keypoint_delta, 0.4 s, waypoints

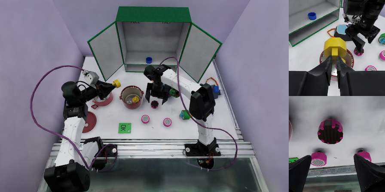R 69 758 389, 0 100 0, 99 0 -16, 81. L -171 578 387, 77 6 63, 64 -8 -77, 9. Camera 850, 0 87 49, 100 0 0

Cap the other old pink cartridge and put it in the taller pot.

R500512503495500503504500500 L500500500494501507506499493
